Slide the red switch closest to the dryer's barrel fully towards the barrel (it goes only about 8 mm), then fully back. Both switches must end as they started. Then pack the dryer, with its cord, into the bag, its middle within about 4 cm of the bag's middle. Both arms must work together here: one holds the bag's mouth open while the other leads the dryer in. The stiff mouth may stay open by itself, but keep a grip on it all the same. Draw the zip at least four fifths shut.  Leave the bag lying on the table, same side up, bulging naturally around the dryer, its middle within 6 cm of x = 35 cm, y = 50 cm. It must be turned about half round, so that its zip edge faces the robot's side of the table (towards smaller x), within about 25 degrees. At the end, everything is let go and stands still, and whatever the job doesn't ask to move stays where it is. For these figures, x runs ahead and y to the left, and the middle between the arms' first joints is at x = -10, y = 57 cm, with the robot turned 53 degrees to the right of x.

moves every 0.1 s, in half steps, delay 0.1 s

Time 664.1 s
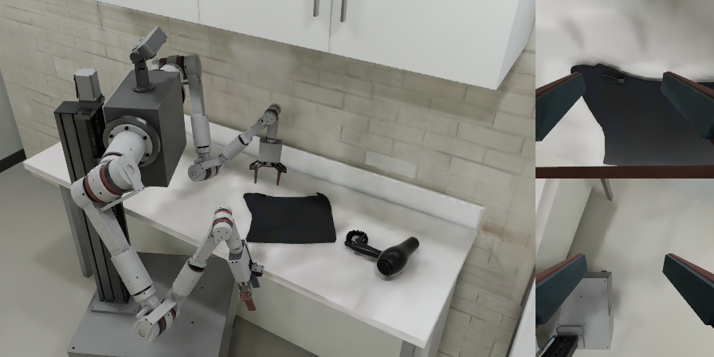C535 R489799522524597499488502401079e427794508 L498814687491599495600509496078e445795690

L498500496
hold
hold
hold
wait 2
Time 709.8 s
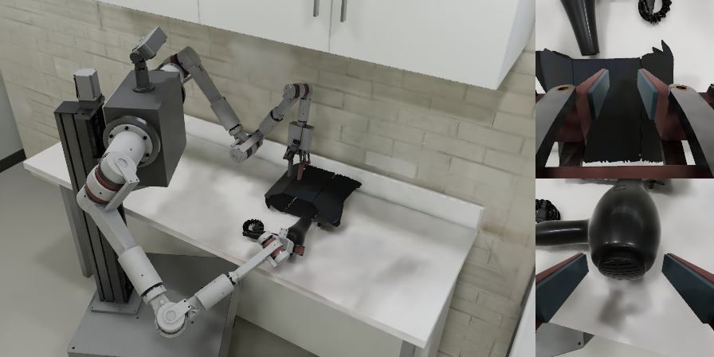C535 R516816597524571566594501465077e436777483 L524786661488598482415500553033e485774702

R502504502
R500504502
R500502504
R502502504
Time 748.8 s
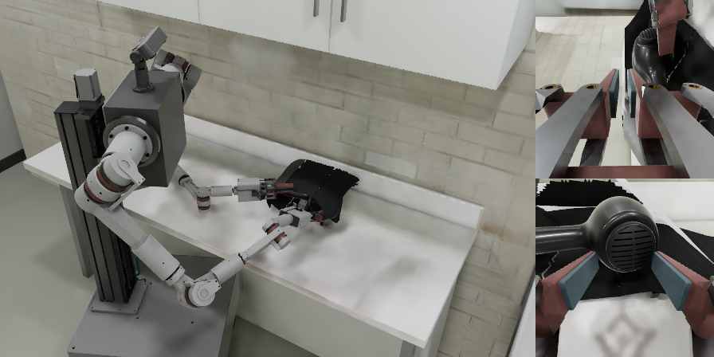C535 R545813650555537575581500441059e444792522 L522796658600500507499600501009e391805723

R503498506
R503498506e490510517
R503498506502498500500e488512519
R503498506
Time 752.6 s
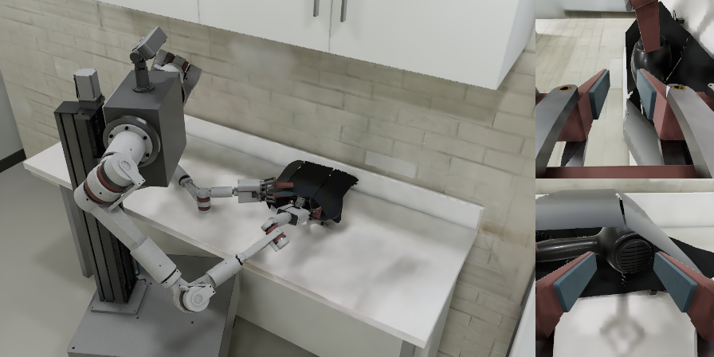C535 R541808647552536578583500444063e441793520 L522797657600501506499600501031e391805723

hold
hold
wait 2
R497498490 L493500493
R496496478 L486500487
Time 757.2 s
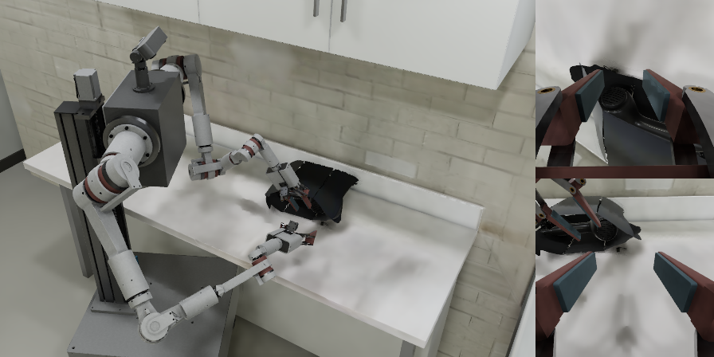C535 R532799603552536577583501444063e423785486 L533805638546589502417542536044e453790686

L522512496506504517500e563470507
L526512497506502515500e566470513
L526510497504504516500
L522510498504504516500
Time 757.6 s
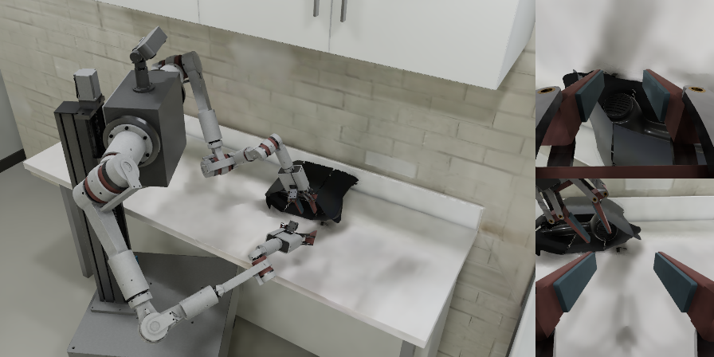C535 R532799603552536577583501444063e423785486 L538808636534594504413530540044e465784686

L520510498504502514500e552470514
L518512498503502512500e557470524
L519506504505502509500
L514506500505502509500
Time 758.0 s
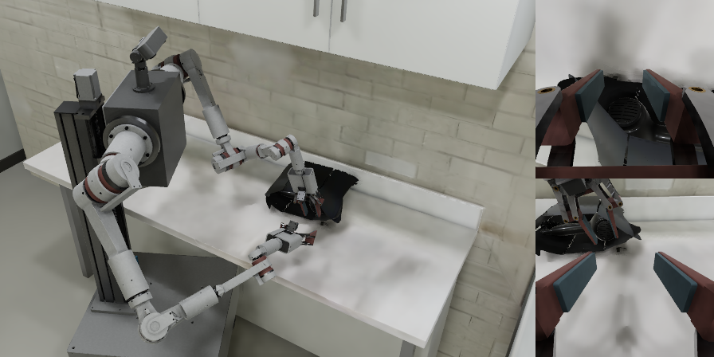C535 R532799603552536577583501444063e423785486 L541810636524597506412519542044e474778688

L514506496503502508500e542472517
L512506497501502508500e547472527
L514506502503502508500
L512504501503500506500
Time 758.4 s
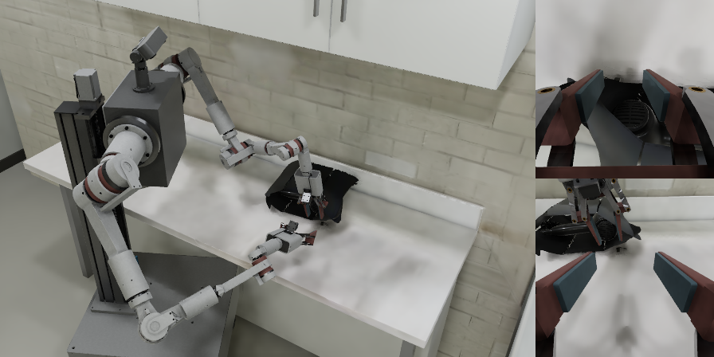C535 R532799603552536577583501444063e423785486 L543812636518598508411512544044e481773690

L508504499503502506500e534474518
L506504499e537474526
L511502505502500504500
L508502501503500506500
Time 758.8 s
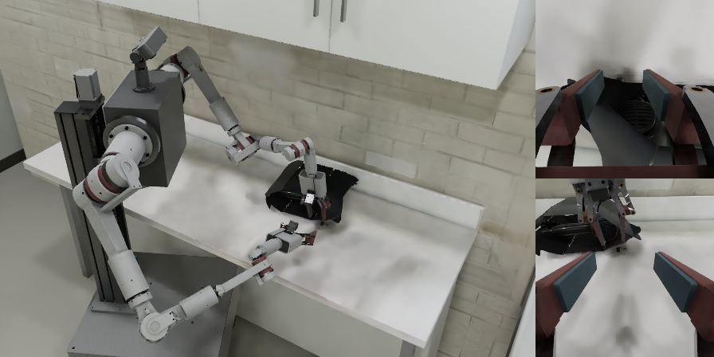C535 R532799603552536577583501444063e423785486 L545813636514599509411508545044e486768693

L506502497e526478513
L504502498500502502500e529476521
L508502503502502504500
L506502501
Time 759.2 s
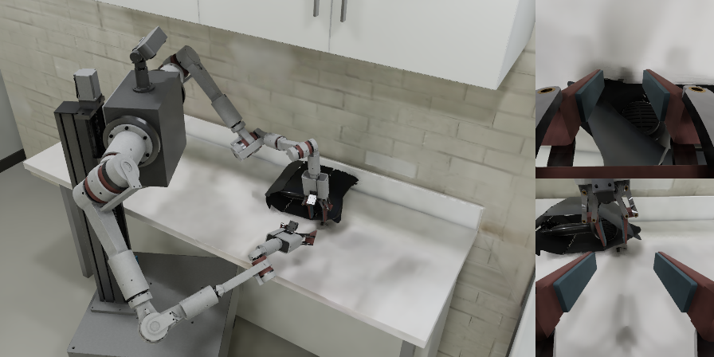C535 R532799603552536577583501444063e423785486 L546814635511599510411505545044e490764695

L504502500
L504502500500502504500e522478516
L504502500e528472517
L508498503
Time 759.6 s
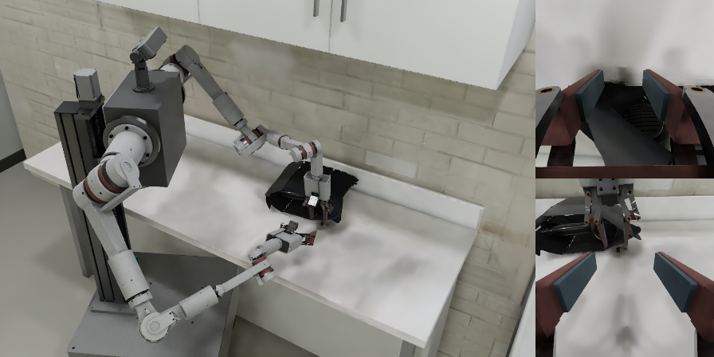C535 R532799603552536577583501444063e423785486 L546814635509599510412503547044e493761695

L506500501502500502500
L504502500
L504502498500500504500e515482504
L504502498e517478506
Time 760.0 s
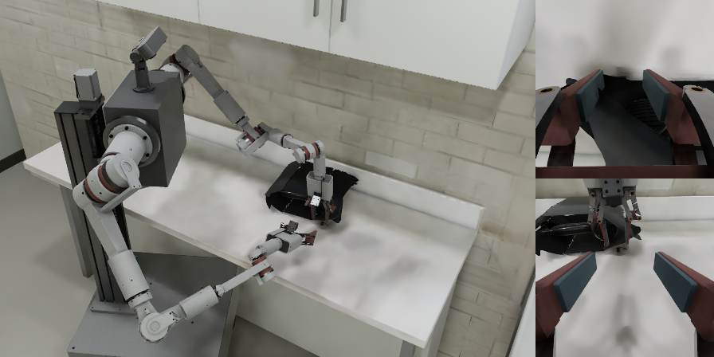C535 R532799603552536577583501444063e423785486 L547815634506599510412501547044e495759696

L506498499500502502500
L504500502
hold
hold
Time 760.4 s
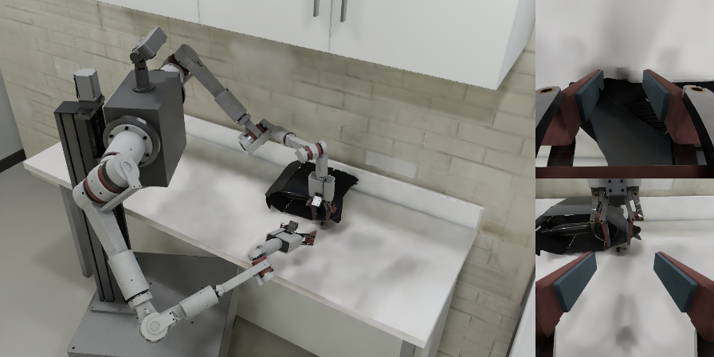C535 R532799603552536577583501444063e423785486 L548815635505599511412500547044e496756696

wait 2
L500506502
L502512504
L502512504502498500500
L502512504
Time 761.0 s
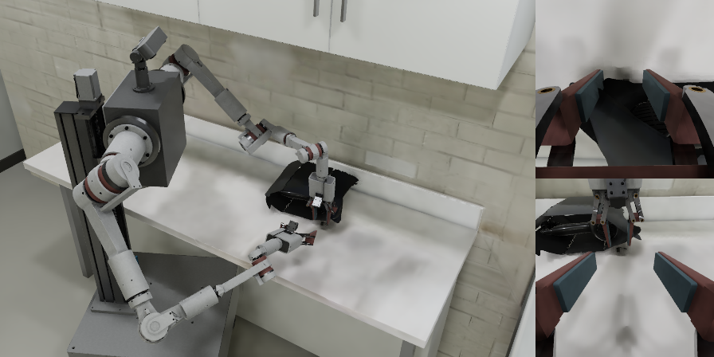C535 R532799603552536577583501444063e423785486 L548816635505599511411500547044e496756697

L502510504
L502508504
L502508502
L500506502e507496509
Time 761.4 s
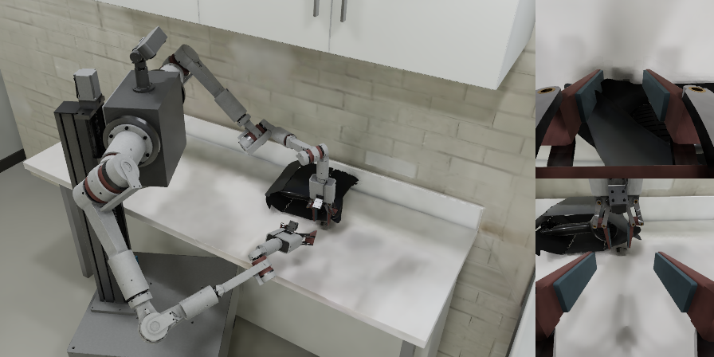C535 R532799603552536577583501444063e423785486 L549818635505599511411500546044e496757697

L500506502e507496509
L503506506
L502504504
L502504502
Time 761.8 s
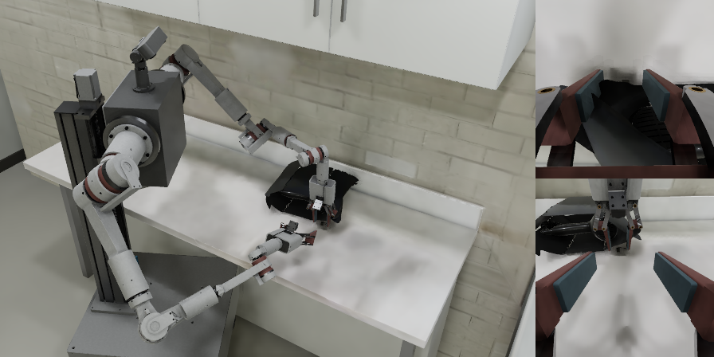C535 R532799603552536577583501444063e423785486 L549819636505599511411499547044e497756698

L500506502
L500506502
L500504502
L500504502
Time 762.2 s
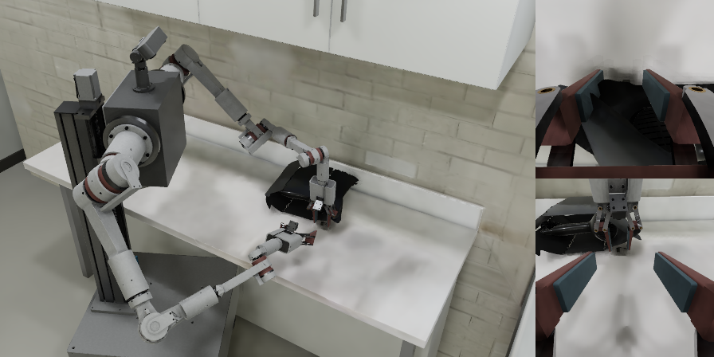C535 R532799603552536577583501444063e423785486 L549820636505599511411500546044e497757698

L502504502
L500504502
L500504502
L500504502
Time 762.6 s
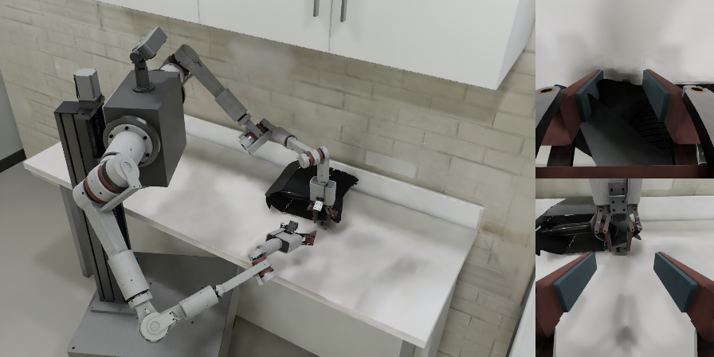C535 R532799603552536577583501444063e423785486 L549821637505599511411500546044e497757699

L500504502
L502504500
hold
hold
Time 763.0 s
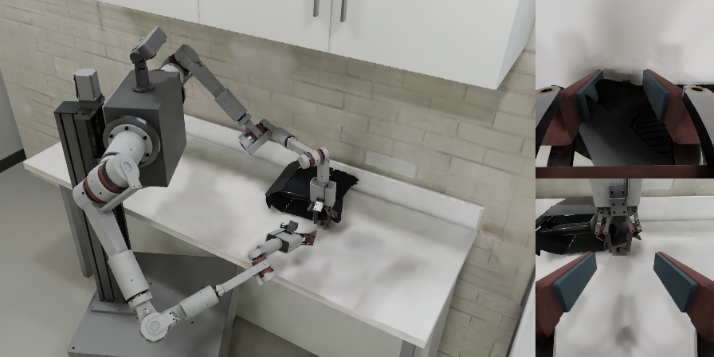C535 R532799603552536577583501444063e423785486 L549822637505599511411499546044e497757699

hold
hold
L500500502500498500486
L500500504500498500486
L500500502500500500461
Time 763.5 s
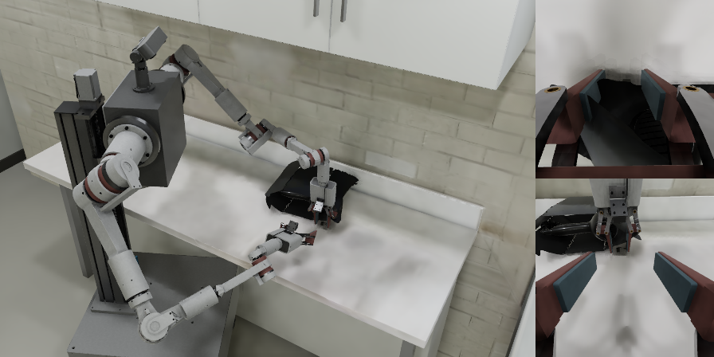C535 R532799603552536577583501444063e423785486 L549822637505599511411499546031e497757699

L500500500500500500469
L500500500500500500482
L500500500500500500482
L500500500500500500482
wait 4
L491500507
L479500512
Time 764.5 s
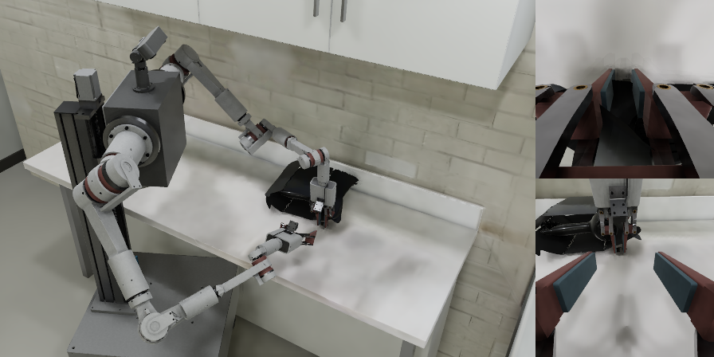C535 R532799603552536577583501444063e423785486 L549822637505599511411500546019e496758700

L475502513
L477502511
L477502511
L475500513
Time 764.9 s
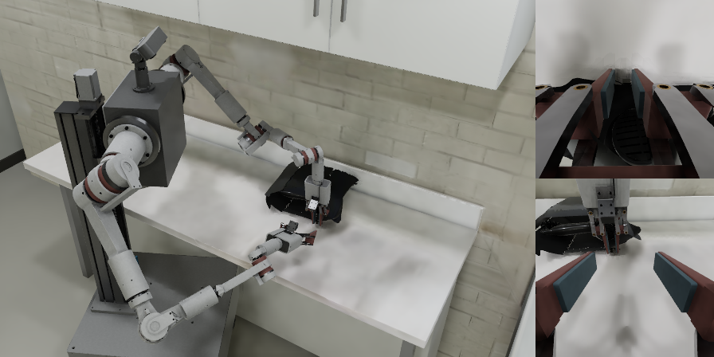C535 R532799603552536577583501444063e423785486 L544822640505599511411500546019e495762703

L475500513
L477502511
L475502511
L475500513e481528508
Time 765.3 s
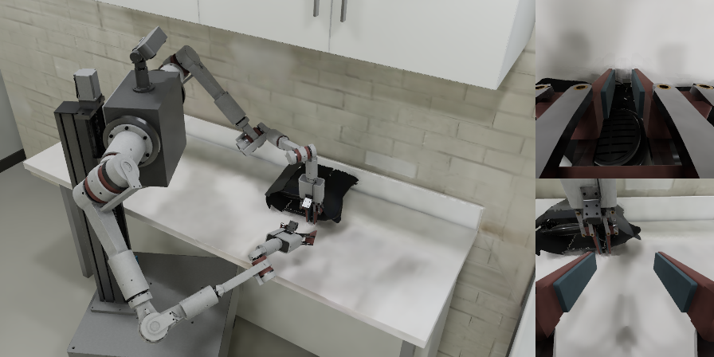C535 R532799603552536577583501444063e423785486 L539822643505599511411500546019e493766707

L475500513e479528506
L475502511
L477502511
L475502511
